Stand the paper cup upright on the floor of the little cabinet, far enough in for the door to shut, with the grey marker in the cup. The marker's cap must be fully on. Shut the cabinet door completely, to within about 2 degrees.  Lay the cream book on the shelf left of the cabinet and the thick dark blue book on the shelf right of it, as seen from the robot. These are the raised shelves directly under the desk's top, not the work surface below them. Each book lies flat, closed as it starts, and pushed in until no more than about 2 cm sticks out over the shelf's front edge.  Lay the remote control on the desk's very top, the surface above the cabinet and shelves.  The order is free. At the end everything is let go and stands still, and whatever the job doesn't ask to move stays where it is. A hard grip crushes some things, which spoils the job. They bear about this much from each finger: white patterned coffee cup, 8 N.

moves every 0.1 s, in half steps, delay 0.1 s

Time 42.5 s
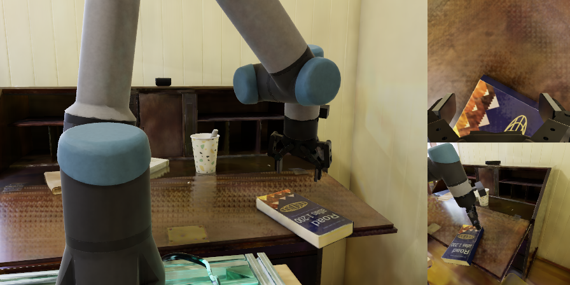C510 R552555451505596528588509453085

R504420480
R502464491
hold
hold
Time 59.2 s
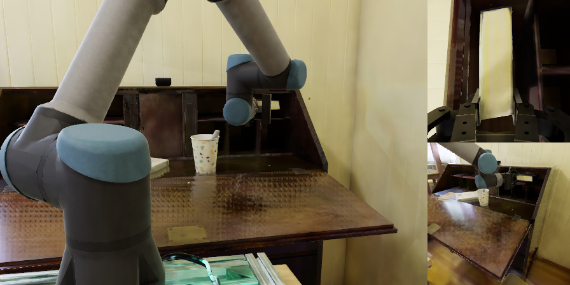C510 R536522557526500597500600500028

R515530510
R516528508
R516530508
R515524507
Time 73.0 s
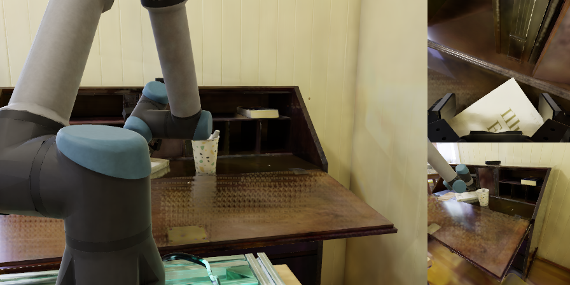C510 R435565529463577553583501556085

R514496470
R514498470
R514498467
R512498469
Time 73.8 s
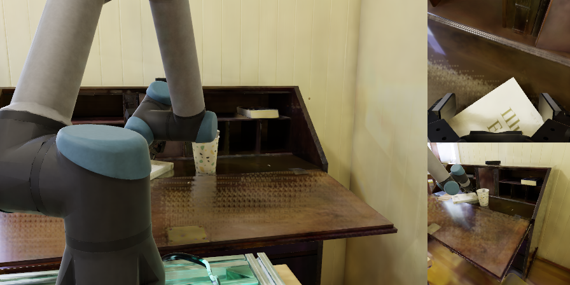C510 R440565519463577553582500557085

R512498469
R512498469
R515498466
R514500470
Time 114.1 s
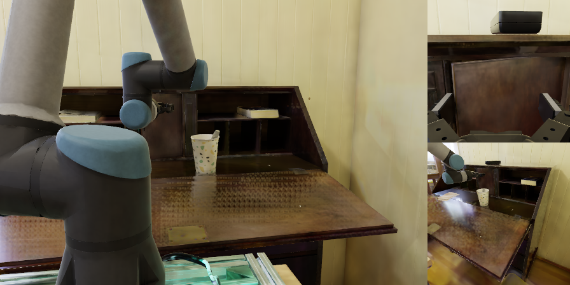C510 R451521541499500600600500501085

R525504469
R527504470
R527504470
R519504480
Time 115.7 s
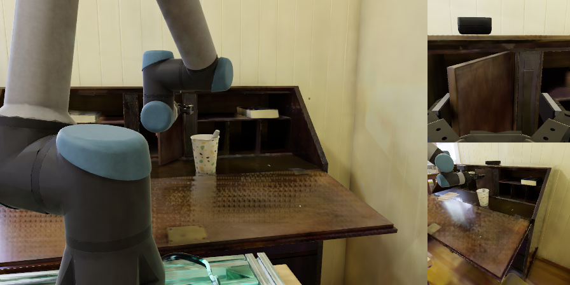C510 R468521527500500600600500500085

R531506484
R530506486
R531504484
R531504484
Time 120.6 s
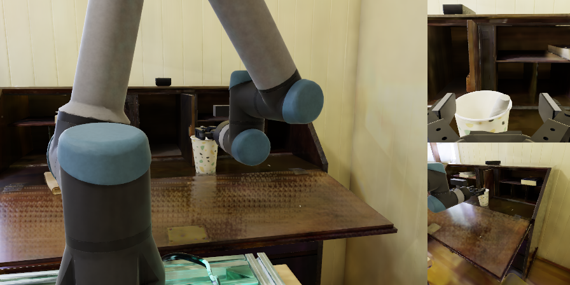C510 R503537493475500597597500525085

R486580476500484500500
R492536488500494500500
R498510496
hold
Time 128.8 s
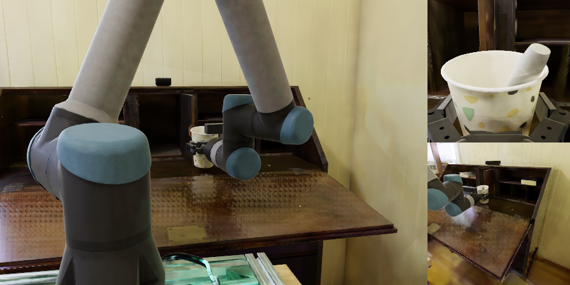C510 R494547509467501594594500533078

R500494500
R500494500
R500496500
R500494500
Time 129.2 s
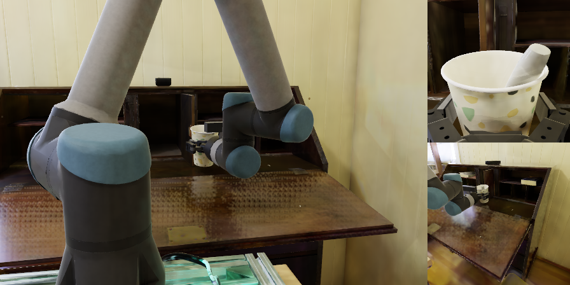C510 R494546509467501594594500533078

R502494501
R502494501
R502494501
R500494500
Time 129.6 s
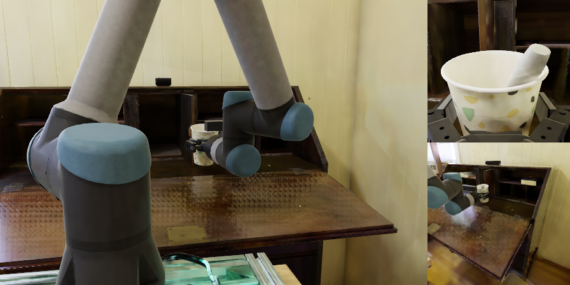C510 R494545509467501594594500533078

R500492500
R500494500
hold
hold
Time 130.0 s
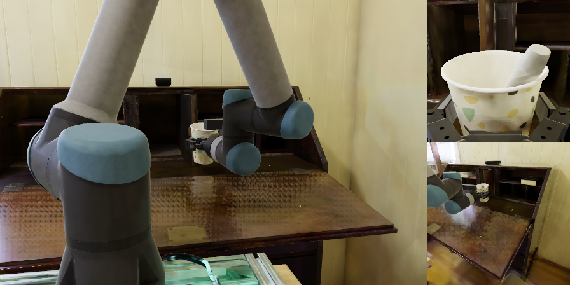C510 R494544509467501594594500533078

hold
R475466483
R449432464
R423410453500502500500
R412416457500506500500
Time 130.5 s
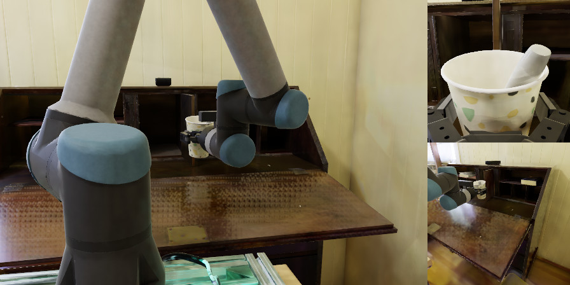C510 R489536506467500594594500533078

R429446470500506500500
R450470482500506500500
R468490492499504502500
R466490491499506502500
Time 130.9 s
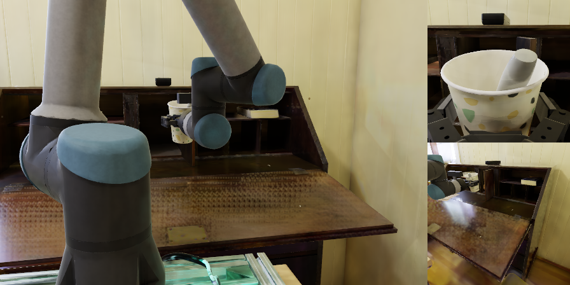C510 R478526501470500595595499530078

R466490491
R466490491499504502500
R468490492499504502500
R471492492
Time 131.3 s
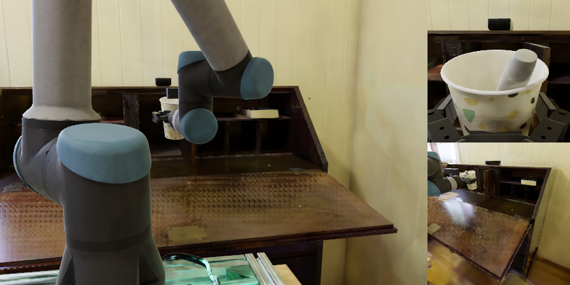C510 R472523500473500596596499527078

R472494490499504502500
R474496491
R475496493499504502500
R478496492
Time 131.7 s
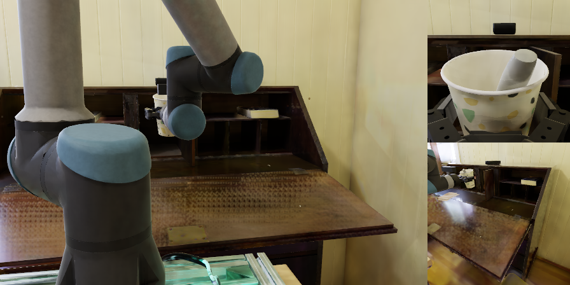C510 R468521499475500597597500525078

R479498491499504502500
R481500492
R482500493
R484500495499502502500
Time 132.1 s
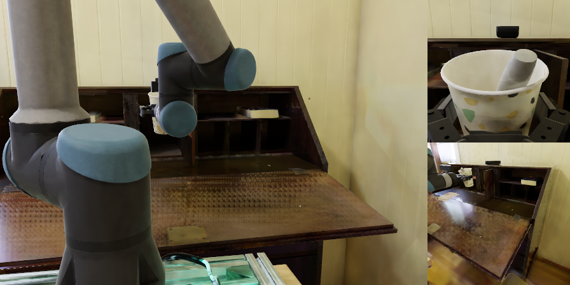C510 R465519499477500597597500523078

R487502494
R487502494
R488504493
R488502493499502502500
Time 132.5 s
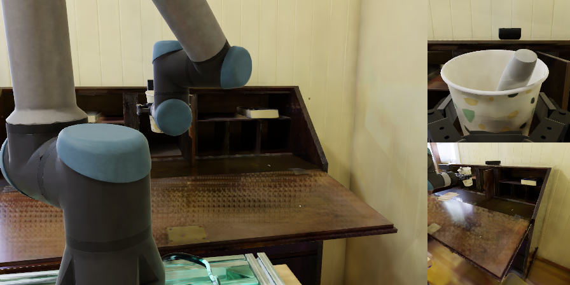C510 R463518499478500597597500522078

R489504494
R490504497
R491506495
R491504495
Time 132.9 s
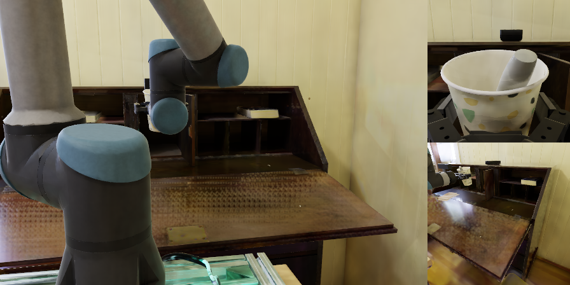C510 R462518498478499598598500522078

R491504495
R491504495
R493504497500502500500
R494504495
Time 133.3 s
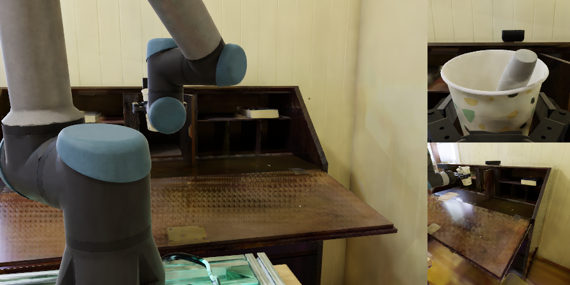C510 R461517498478499598598500522078

R491504495
R491504495
R491504495
R494504495
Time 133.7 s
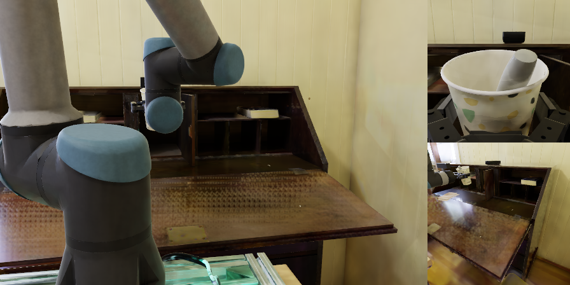C510 R460517498479499598598500521078

R494504495
R494506495
R495508496
R495508496
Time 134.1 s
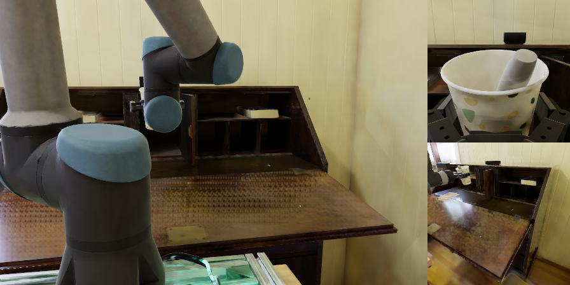C510 R460516498479499598598499521078

R497508497
R497506497
R498504499
hold
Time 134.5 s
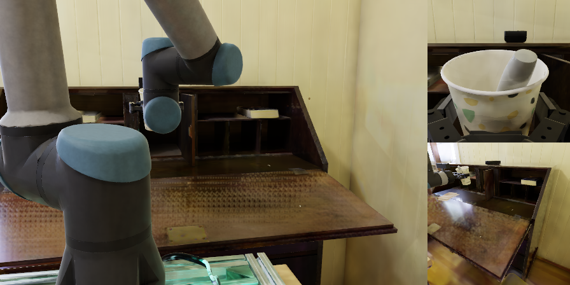C510 R459517497479499598598500521078

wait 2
R502504510
R506512541
R506526585
R502542625
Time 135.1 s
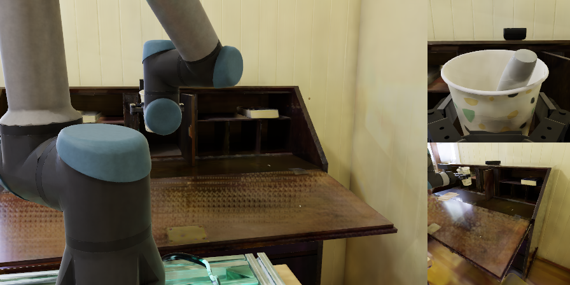C510 R460519501479500598598500521078

R491564647
R477582652
R466592640
R462584613
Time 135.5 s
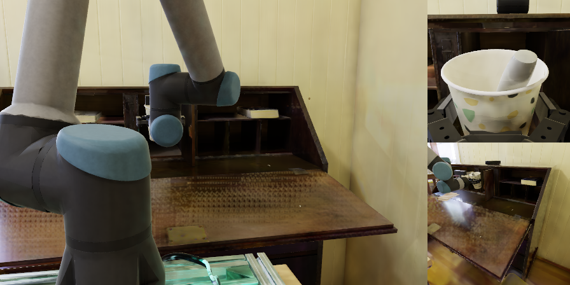C510 R457531526479500598598500521078

R471558574
R485526537
R497502513
R502494507
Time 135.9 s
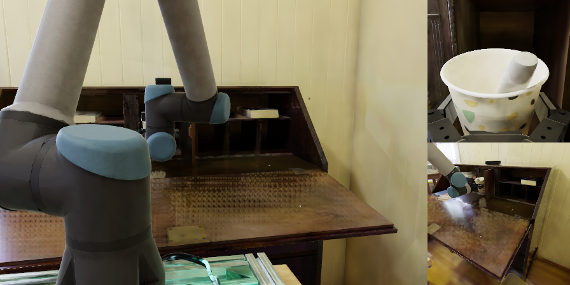C510 R453542537479500598598500521078

R501494506
R501494506
R502494504
R502496504
hold
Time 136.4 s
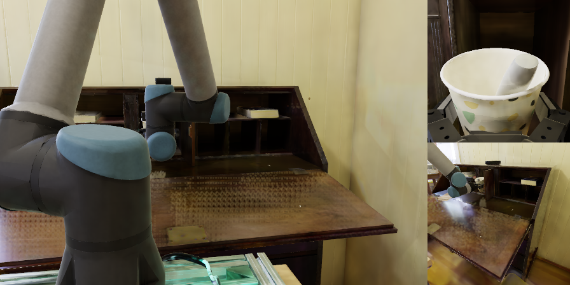C510 R453541538479500598598500521078

hold
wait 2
R501502511
R501502524
R501504534
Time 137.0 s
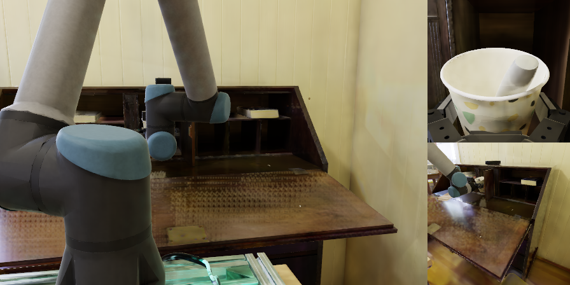C510 R453541539479500598598500521078

R501504534
R499504533
R499504533
R499504530
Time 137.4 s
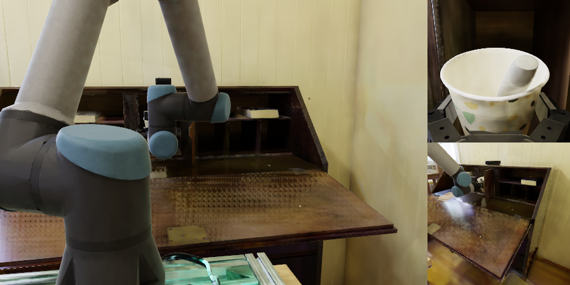C510 R453541545479499598598500521078

R500508531
R500508531
R499510533
R499510533
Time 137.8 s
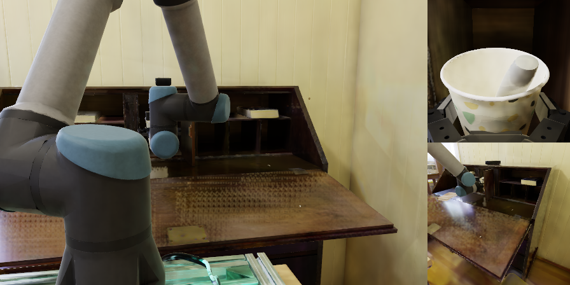C510 R453542551479499598598500521078

R499510533
R499510533
R499508527
R499518517
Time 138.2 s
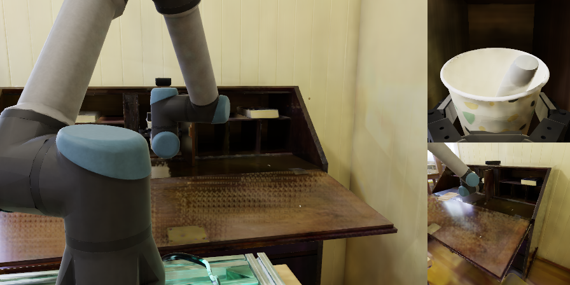C510 R453544556479499598598500521078

R499528507
R499536502
R499536502
R498536499
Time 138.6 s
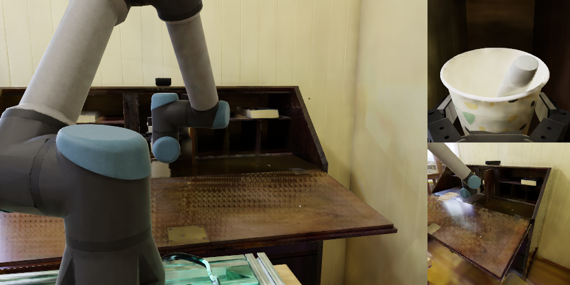C510 R453547558479499598598500521078

R498538499
R498534499
R498528499497502500507
R498520499497502500507
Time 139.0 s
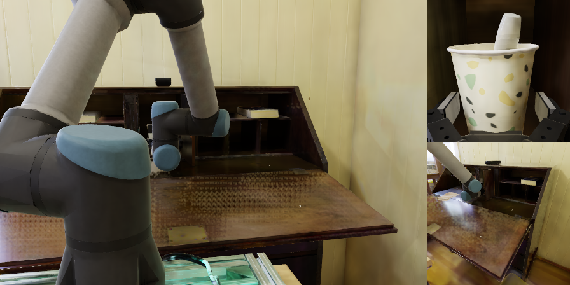C510 R453554558479499598598500521078

R500514487494502501507
R505512475491500498500
R505508465488500498500
R506506464487500497500
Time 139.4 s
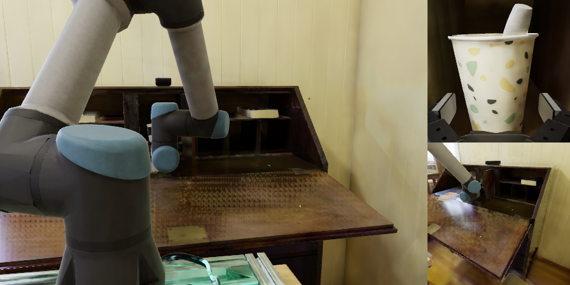C510 R454556556480503598598500520085

R504506467488500498500
R507506467490500497500
R507506467490500497500
R507506462488500498500
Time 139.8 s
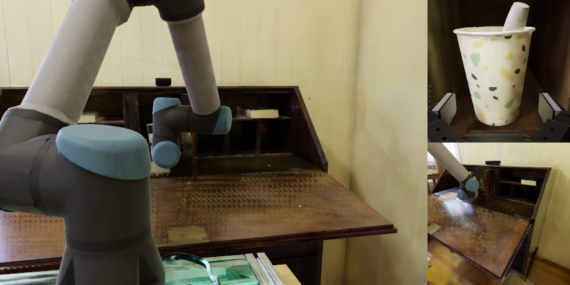C510 R455557551480510598598500520085

R506504461488500498500
R505504465488500498500
R503502477493500499500
R502502488
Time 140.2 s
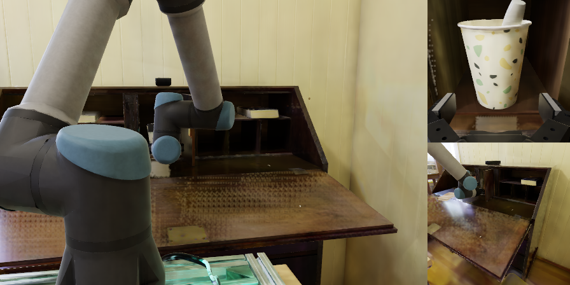C510 R456557546480516597598500520085

R499502494500500500460
R499502494500500500460
R499502494500500500461
R498500496499500502475
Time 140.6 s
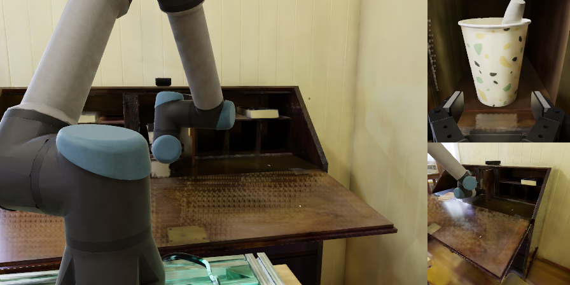C510 R456558545480517597598500520063

R498500499500500500489
hold
hold
hold
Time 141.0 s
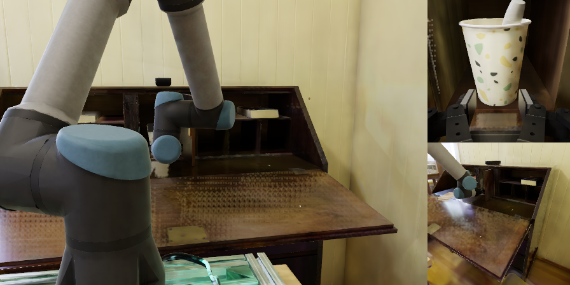C510 R456558544480517597598500520045

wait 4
R498500512
R497500523
R493500533
R492500535
R494500536
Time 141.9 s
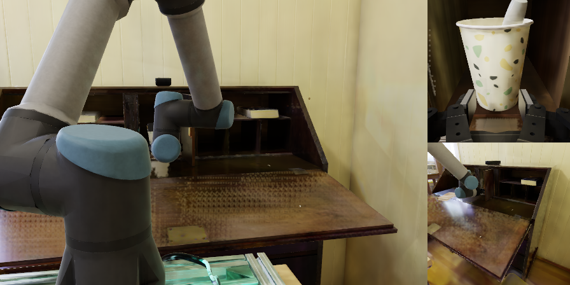C510 R455558548480517597598500520045

R495500532
R495500532
R493498533
R495498537
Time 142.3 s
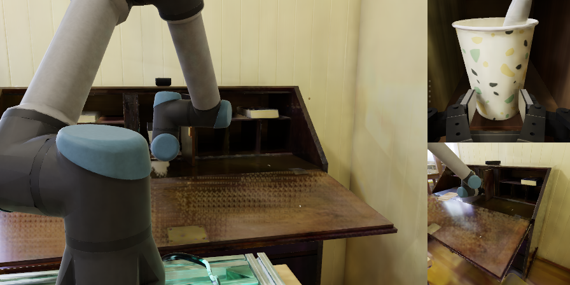C510 R454558553480517596598500520045

R495498537
R494498536
R493498533
R496498520
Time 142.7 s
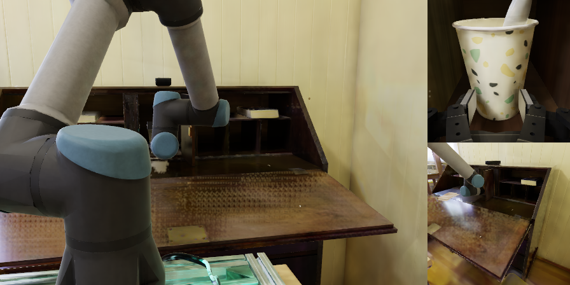C510 R453558559480517596598500520045

R500498510
R507474467
R514448429
R521428398
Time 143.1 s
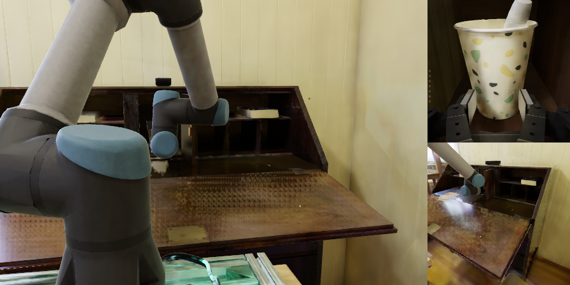C510 R453556557480518596598500520045

R522424400
R526426398
R531426399
R536428398
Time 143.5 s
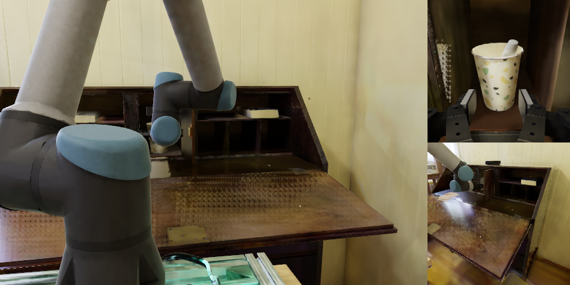C510 R457543539480517596598500520045

R537428401
R538430399
R536430398
R536430398
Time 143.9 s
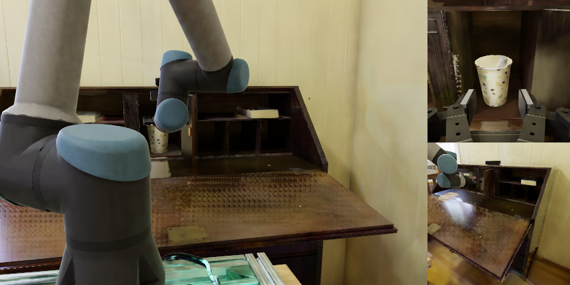C510 R463531520480517597598500520045

R536430398
R523454436
R510480472
hold
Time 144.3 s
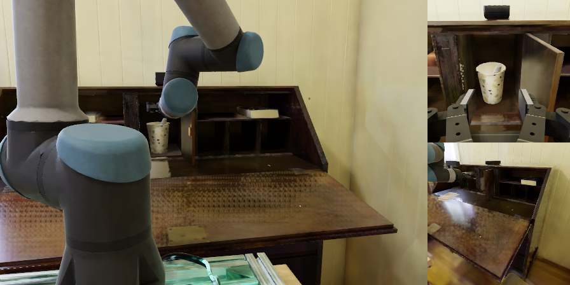C510 R468521505480517597598500520045

hold
hold
R515502504502502501500
R552510519507510501500
R600518532513522500500
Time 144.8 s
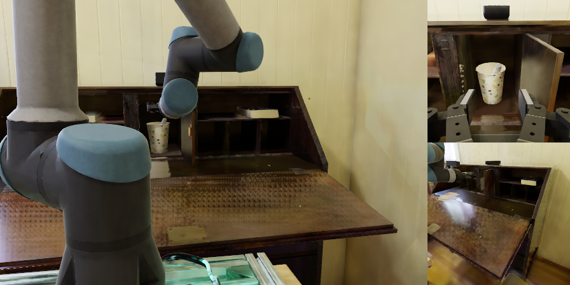C510 R470521506481516597598500519045

R635524540520530501500
R644522532522532502500
R629520522520528504500
R589514511513520503500
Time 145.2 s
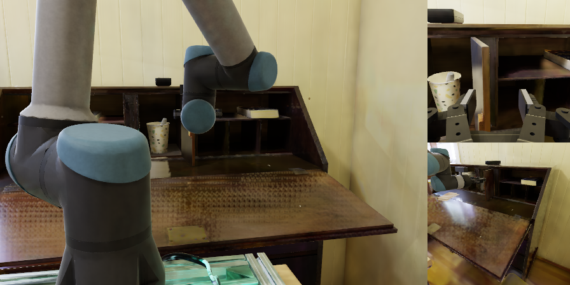C510 R489524512496506600600499504045

R543508504506510502500
R510504500
hold
hold
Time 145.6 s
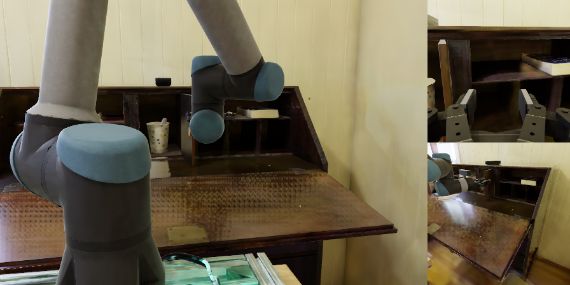C510 R500525513504500600600500496045

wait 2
R495502509
R489502520
R484500529
R485498531
R484496533
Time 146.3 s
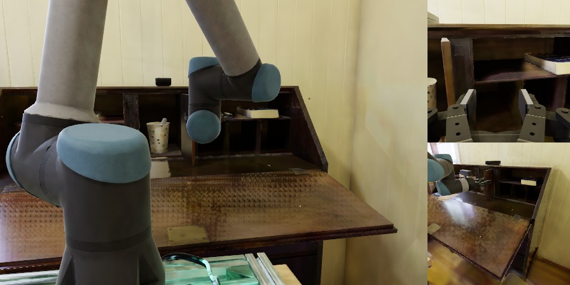C510 R498526516505501600600500495045

R485496534
R485494534
R489494530
R481494523
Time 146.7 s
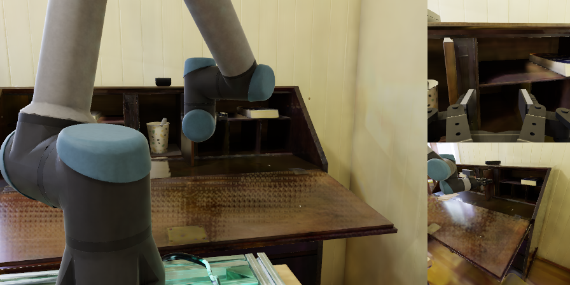C510 R495526521505501600600501495045

R476496519
R471496517
R472494519
R471492517
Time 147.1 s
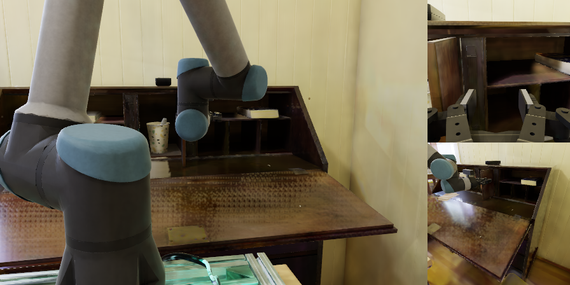C510 R491527524505501600600501495045

R472494519
R471494517
R476494517
R473492517
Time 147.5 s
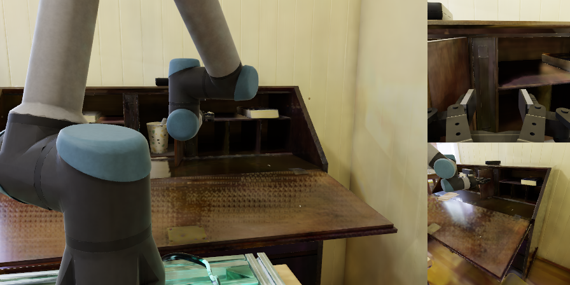C510 R485526526505501600600501495045

R473494517
R469494519
R471494517
R471494517
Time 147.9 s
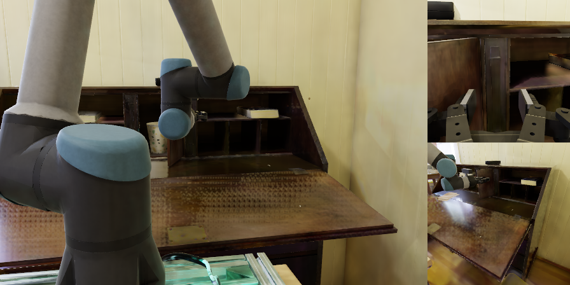C510 R480526529505501600600500495045

R471494517
R471494517
R473494517
R475494521
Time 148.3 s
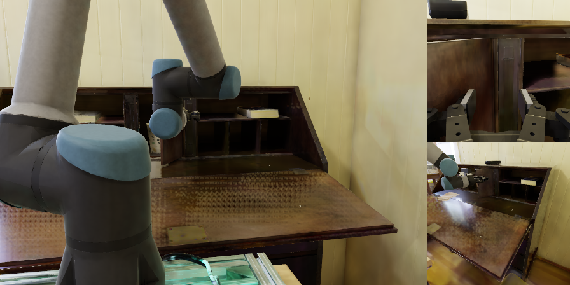C510 R475526531505501600600500495045

R475494524
R476494527
R476494527
R476494527
